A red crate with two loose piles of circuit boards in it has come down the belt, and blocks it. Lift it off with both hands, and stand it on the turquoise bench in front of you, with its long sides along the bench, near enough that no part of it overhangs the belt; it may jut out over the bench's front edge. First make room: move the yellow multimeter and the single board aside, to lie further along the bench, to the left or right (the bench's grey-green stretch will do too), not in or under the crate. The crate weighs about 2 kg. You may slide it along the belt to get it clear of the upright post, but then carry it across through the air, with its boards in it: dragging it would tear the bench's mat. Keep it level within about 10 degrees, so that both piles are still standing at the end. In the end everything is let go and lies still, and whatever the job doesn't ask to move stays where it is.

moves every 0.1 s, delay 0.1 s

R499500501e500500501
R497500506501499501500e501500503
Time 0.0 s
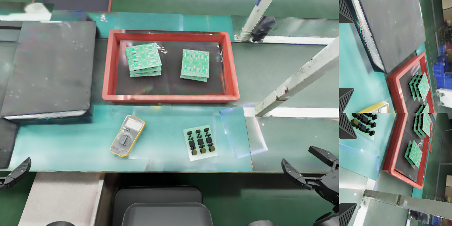C569 R614663279471558576593498537108e599677183 L388667280527558577594501466108e403671172

R494499512502497501500e503501506
R490499518502496502500e505501509
R486498523503495502500e507501512
R482498528504494503500e507502514
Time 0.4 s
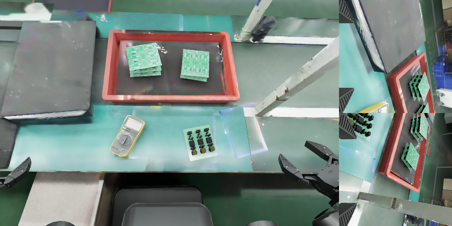C569 R611662285467555577591499541108e601678185 L388667280527558577594501466108e403671172

R478497532504493504500e508502517
R473496534504492504500e510501520
R468496536504491504500e510500521
R463495537504491505500e510499523
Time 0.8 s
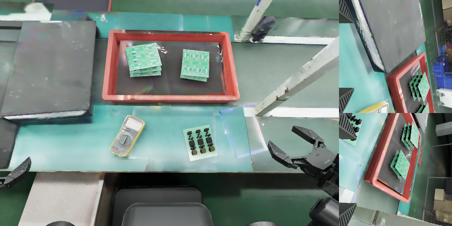C569 R602661297457549576587501549108e604678192 L388667280527558577594501466108e403671172

R459494537504490505500e511498525
R455494536503490505500e512497526
R452495534502490505500e512495527
R449496530501491505500e512494528
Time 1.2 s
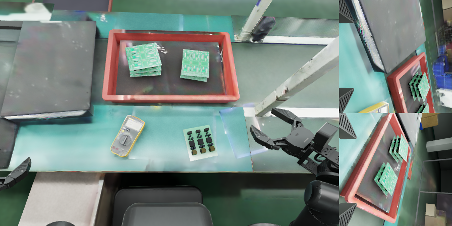C569 R584659311444542571580505560108e608677202 L388667280527558577594501466108e403671172

R448497527499491505500e512492528
R447498522498491505500e513490528
R448501518497492504500e512489527
R449505513495493503500e512488526
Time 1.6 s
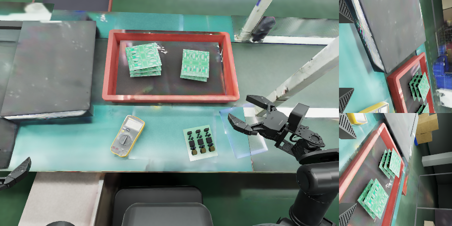C569 R563658321433538564572511569108e612674213 L388667280527558577594501466108e403671172

R452508508493494502500e512486527
R456511504492495501500e512484525
R462515500490496500500e511483523
R467519497489497498500e511482522
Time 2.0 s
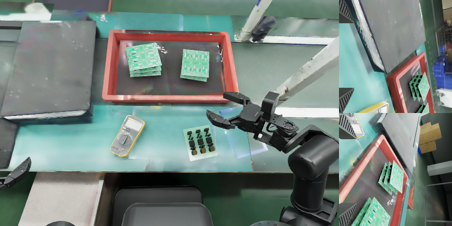C569 R544662323428543555567521572108e617668222 L388667280527558577594501466108e403671172

R474522494488499497500e510482520
R480524491487500496500e509482518
R488526489487501494500e509481516
R495527488487502493500e509480514
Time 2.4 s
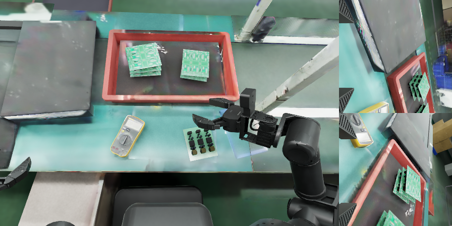C569 R535671319430555545568530567108e620661230 L388667280527558577594501466108e403671172

R500527486486502492500e509480512
R506527485486503492500e508481510
R512526485487504491500e508482508
R516525485487505490500e507483506
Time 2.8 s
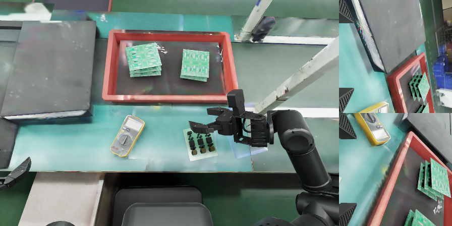C569 R536684312441573535575534557108e624653235 L388667280527558577594501466108e403671172

R519523485488505490500e506483505
R521520485489505491500e506485503
R523518485489505492500e506486502
R523515486490504492500e505487502
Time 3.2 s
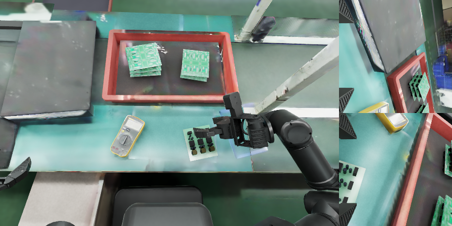C569 R544691307453584527582532547108e626647237 L388667280527558577594501466108e403671172

R522512488491504492500e504488502
R520510489492504493500e503490502
R518508490493503494500e503491501
R514506492495503495500e502493500
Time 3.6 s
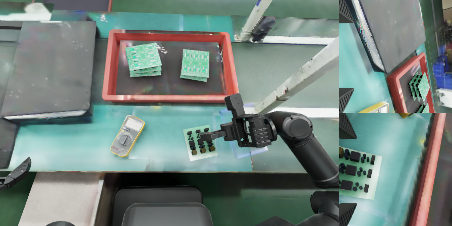C569 R552696302463591518588528539108e628643237 L388667280527558577594501466108e403671172

R511504495496502497500e502495500
R506502497e501497500
R503501499e501499500
hold
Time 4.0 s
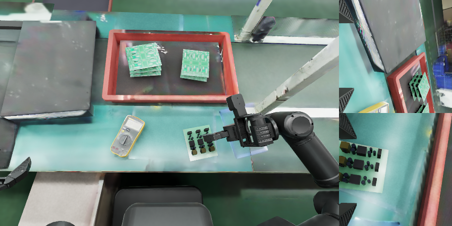C569 R556697300467593515590526535108e628641237 L388667280527558577594501466108e403671172

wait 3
L500500501e499499500
L502499504500501501500e496496501
L504497509500502502500e491492501
L507496513500504503500e486488502
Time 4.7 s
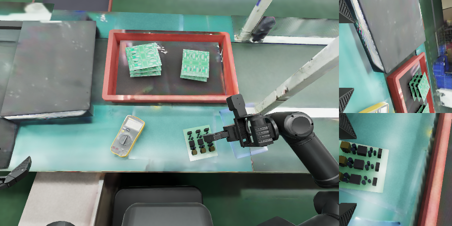C569 R556698300467593515590526535108e628641237 L388666281527558577594502466108e401670172

L509495516501505503500e483485503
L512495520501505503500e480482505
L516496523500505504500e476478507
L521496525499506504500e474474510
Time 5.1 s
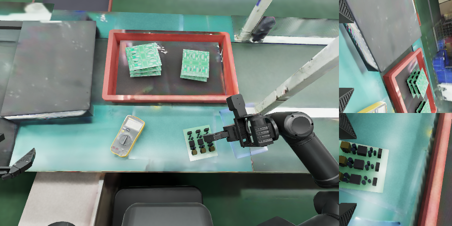C569 R556698300467593515590526535108e628641237 L393663290530558576591507459108e393662174

L526497526499507503500e473471513
L531498526499507501500e474470516
L535502525498507500500e475469519
L538505524497506500500e476468523
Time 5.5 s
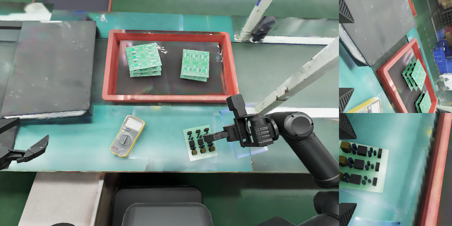C569 R556698300467593515590526535108e628641237 L404662300535559573587509451108e383652179

L542508522496505499500e477467528
L545511519494505498500e480467532
L546515516493504498500e482469536
L547519512491502498500e486471538
